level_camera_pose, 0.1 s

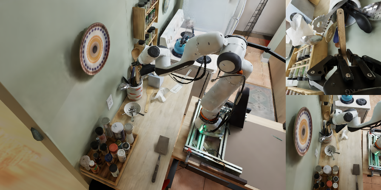R -39 822 1033, -30 75 59, -89 1 -47, 21. Camera 1193, 0 75 66, 100 0 0
R490706508470575559411501453021

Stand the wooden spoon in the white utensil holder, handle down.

R490719507469576558412500453000
